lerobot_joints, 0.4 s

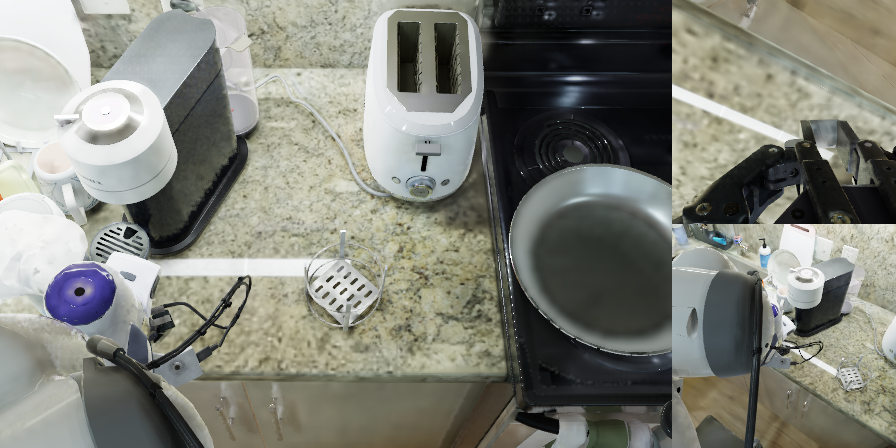R joints 33 28 -6 -133 22 173 -21, 516 225 50, 18 9 -98, -43 90 0, 23. Camera 138 -52 1047, 50 -2 -87, -3 -100 0
{"j1.pos": 32.8, "j2.pos": 28.1, "j3.pos": -6.0, "j4.pos": -132.7, "j5.pos": 21.9, "j6.pos": 173.4, "j7.pos": -20.5, "grip.pos": 26}

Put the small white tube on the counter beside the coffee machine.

{"j1.pos": 33.5, "j2.pos": 27.9, "j3.pos": -6.6, "j4.pos": -132.8, "j5.pos": 21.5, "j6.pos": 173.2, "j7.pos": -19.4, "grip.pos": 0}
